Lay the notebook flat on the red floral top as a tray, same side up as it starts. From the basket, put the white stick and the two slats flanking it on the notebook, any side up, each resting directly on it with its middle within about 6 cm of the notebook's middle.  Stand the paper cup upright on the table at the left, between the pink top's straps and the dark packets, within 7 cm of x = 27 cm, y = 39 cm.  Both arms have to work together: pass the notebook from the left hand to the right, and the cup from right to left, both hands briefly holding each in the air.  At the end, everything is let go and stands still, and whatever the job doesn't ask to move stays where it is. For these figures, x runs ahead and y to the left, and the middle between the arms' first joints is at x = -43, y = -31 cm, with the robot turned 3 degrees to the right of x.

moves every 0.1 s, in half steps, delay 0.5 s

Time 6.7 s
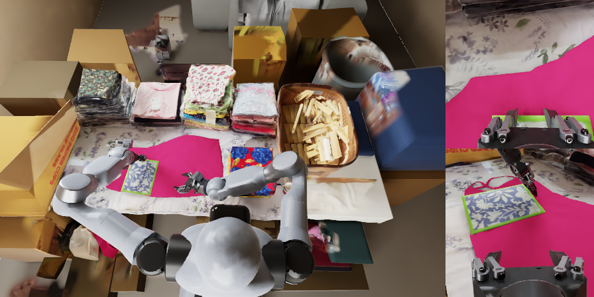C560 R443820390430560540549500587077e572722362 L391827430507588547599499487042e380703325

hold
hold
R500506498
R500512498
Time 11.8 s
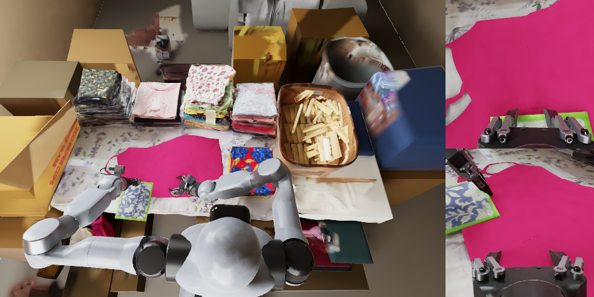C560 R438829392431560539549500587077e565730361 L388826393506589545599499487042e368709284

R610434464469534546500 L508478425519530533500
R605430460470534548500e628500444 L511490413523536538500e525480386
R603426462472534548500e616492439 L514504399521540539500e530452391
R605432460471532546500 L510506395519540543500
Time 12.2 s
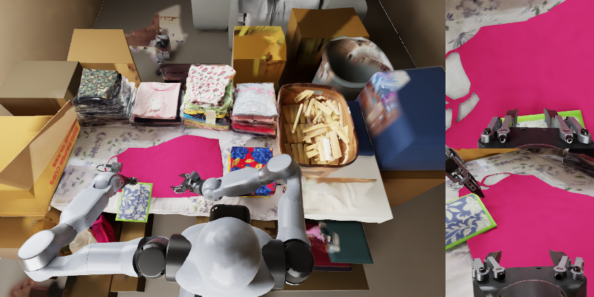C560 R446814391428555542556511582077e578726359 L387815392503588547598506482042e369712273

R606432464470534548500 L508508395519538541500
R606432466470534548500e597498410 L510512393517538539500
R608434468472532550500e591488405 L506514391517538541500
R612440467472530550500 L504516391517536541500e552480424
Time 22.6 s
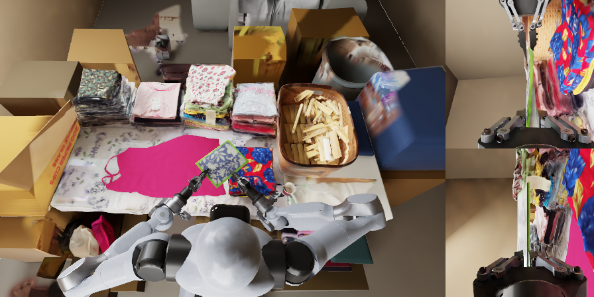C560 R515775385435500576500600500008e636721318 L491772384564500577495600504031e381751264

R588510501498506496493
R612522500496510496493
R620548495491520493493
R616564489489524489493
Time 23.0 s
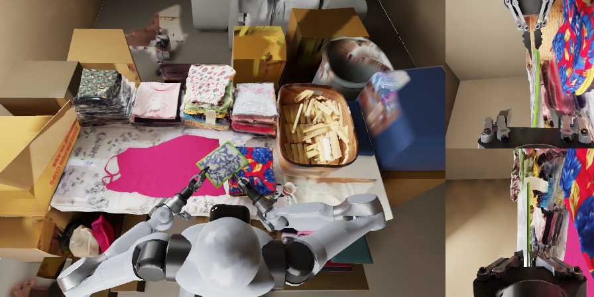C560 R518775385434500575500600500008e638719313 L491772384564500577495600504064e381751264

R587560485489520493493
R565548489492516495493e503492490
R534534493496508496493e497496514
R514526499
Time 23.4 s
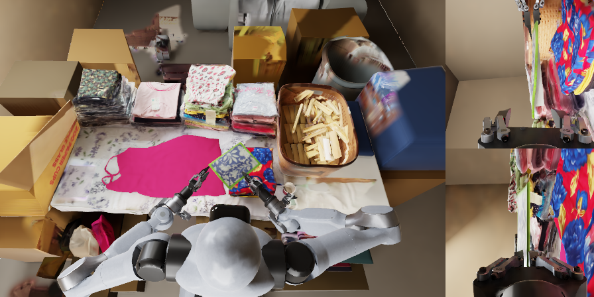C560 R536780384440505580503600496008e643715303 L491772385564500577495600504064e381751264

R504524502
R504528500
R502516500
R500502502
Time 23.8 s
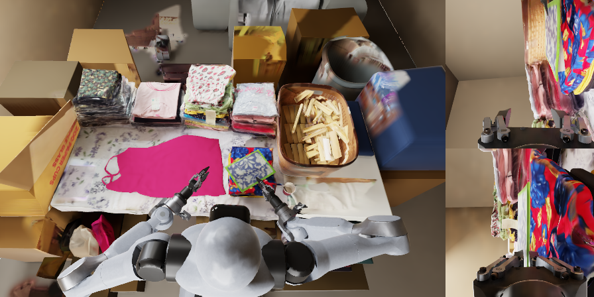C560 R550791381450513585506599489008e644715298 L491772385564500577495600504064e381751264

hold
hold
R500500502489502493514
R500502502479502488500
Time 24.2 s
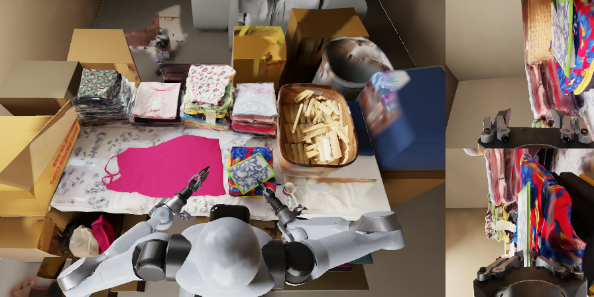C560 R551795381449512585507599490008e644715300 L491772385564500577495600504064e381751264

R500498500467502482513
R498492498460500479505
R501480488473498486506
R508480477487500493500
R519494464494500496500
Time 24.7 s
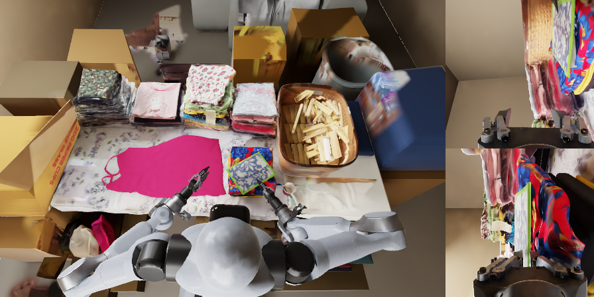C560 R551798381452527584514596477019e645712295 L491772385564500577494600504064e381751264

R521492456
R527476464506490500500
R526458470514480501500
R555450490519476483509
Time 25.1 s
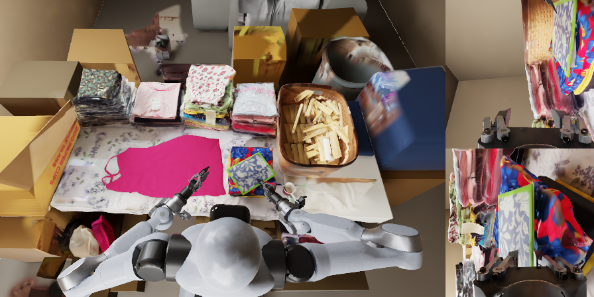C560 R553797379455545577523589461025e647708281 L491772385564500577494600504064e381751264

R580454498519474462509e465506386
R595466507518480446520e470500416
R599482509513484439515
R595484507511486437523
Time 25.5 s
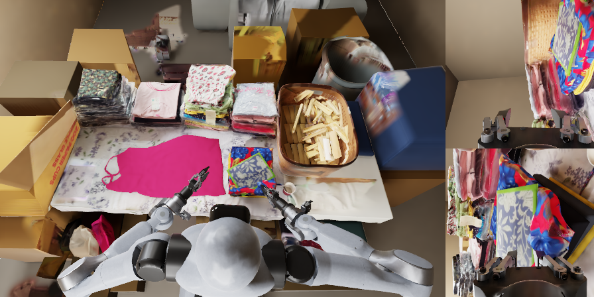C560 R556792370448542574527591467026e645710259 L491772385564500577494600504064e381751264

R593482507513486437516
R589486505511484439523
R589488503511484439516
R575518504509480439518
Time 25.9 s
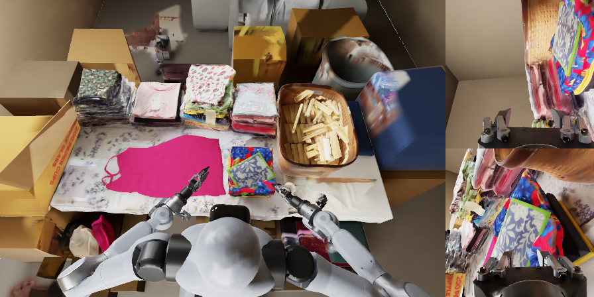C560 R573786370452552570561578484045e639712240 L491772385564500577494600504064e381751264

R558550502504474442511
R530590498496468452507e529476560
R512616495491468461500e536480581
R501600492490476473500
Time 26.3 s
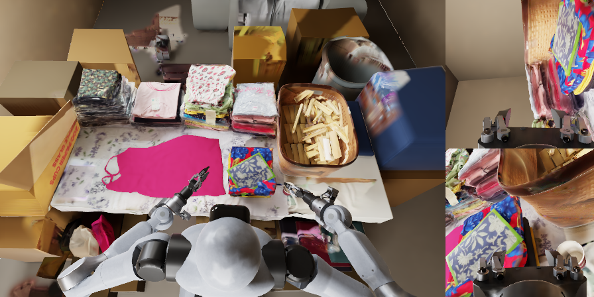C560 R593784371470564571590543499071e637711236 L491772385564500577494600504064e381751264

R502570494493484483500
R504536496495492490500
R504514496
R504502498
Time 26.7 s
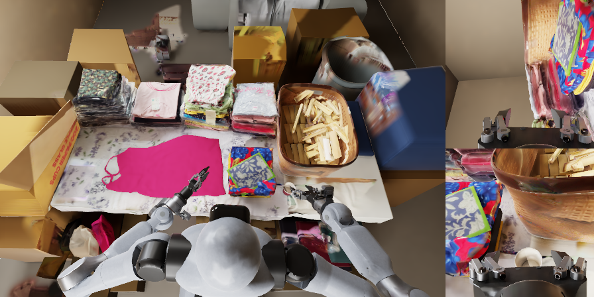C560 R600801372481574565597505522082e641708244 L491772385564500577494600504064e381751264

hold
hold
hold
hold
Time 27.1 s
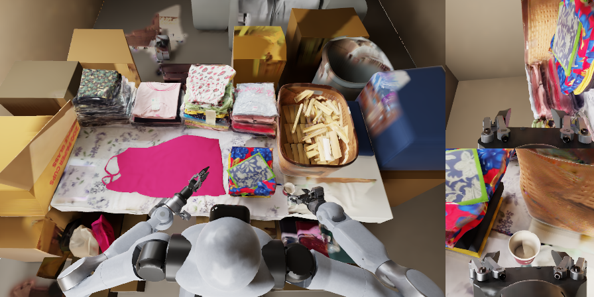C560 R600807372482576562596500527082e643707251 L491772385564500577494600504064e381751264

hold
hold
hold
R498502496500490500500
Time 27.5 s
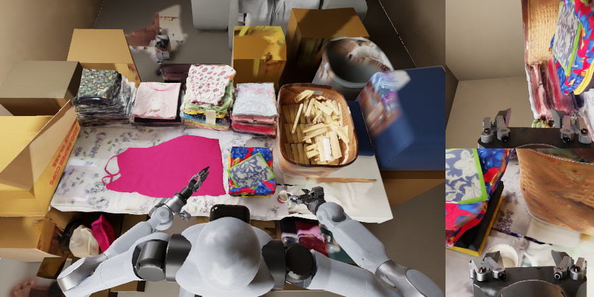C560 R600807372482577562596500527082e643707251 L491772385564500577494600504064e381751264

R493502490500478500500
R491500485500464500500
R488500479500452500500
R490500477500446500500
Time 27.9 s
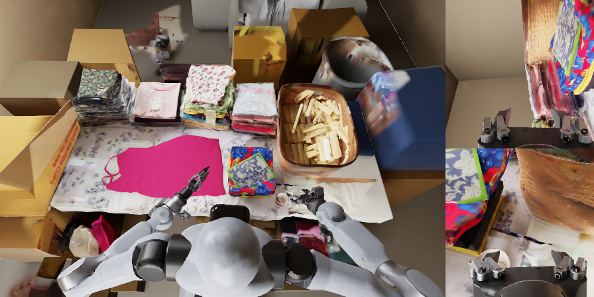C560 R600807371482577562596500529082e643707251 L491772385564500577494600504064e381751264

R490502477500442500500e505512518
R491500481500446500500e508514527
R491500485502450500500
R491500489500464500500
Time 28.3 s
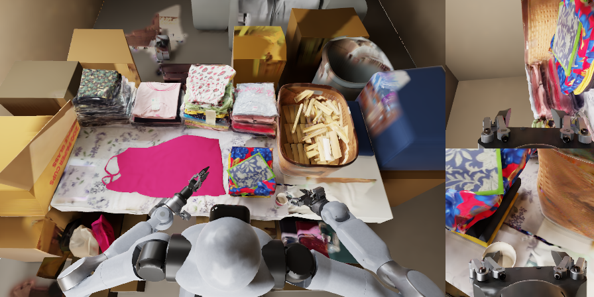C560 R597807368467576555586500552082e643707251 L491772385564500577494600504064e381751264

R496500494500476500500
R496498496500488500500
hold
hold
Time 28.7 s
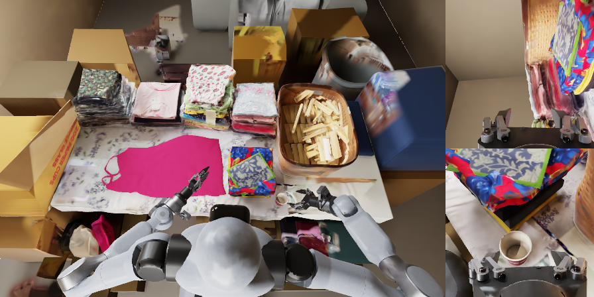C560 R594808363448576538558500581082e644708255 L491772385564500577494600504064e381751264

hold
hold
hold
hold
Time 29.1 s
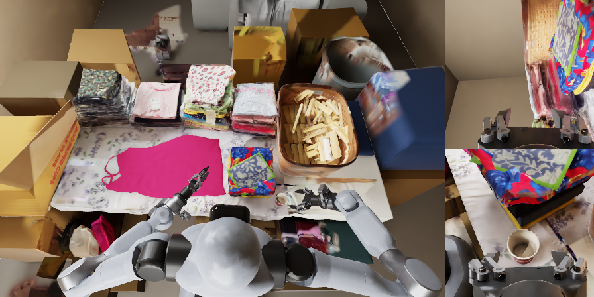C560 R593808362445577532550500586082e646708260 L491772385564500577494600504064e381751264

R483520509
R465540519
R461552515
R467552513
R473548510
R475542510
R488526503498500500473
R498512498500500500473
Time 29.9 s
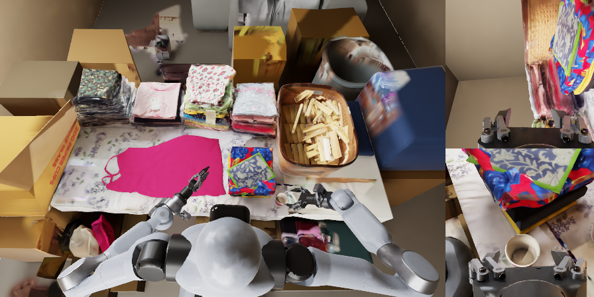C560 R587814366444576533550499587082e647709267 L491772385564500577494600504064e381751264

R504506498500502500480
R502504498500500500494
R502504496498500500495
R504504496498502500495
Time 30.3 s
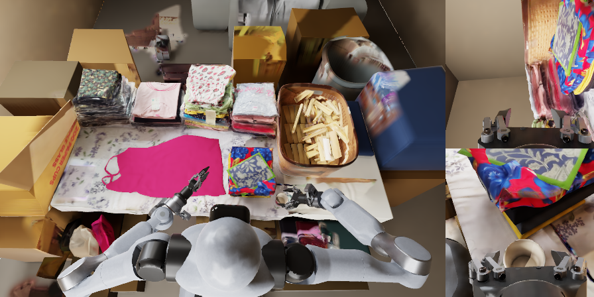C560 R582820368444576532549499587069e647709274 L491772385564500577494600504064e381751264

R504504498498502500504
R502504498
R502504496
R502504496
R502504498
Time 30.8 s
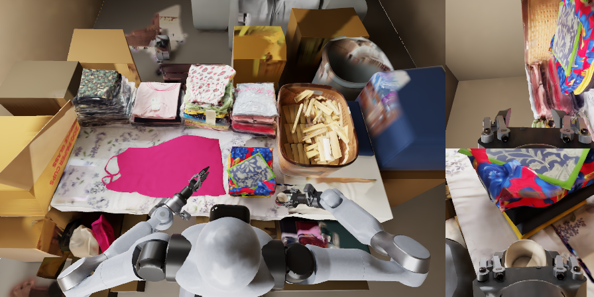C560 R582820368444576532549499587061e647709275 L491772385564500577494600504064e381751264

R512480493 L510500497489498493500
R519458491 L520502494481498485500
R522422498 L541496487468498472505
R518396505 L553500484455498463505
R513374509506498502500 L561494481451498460507
R501360514506498502500 L561494483449496460500
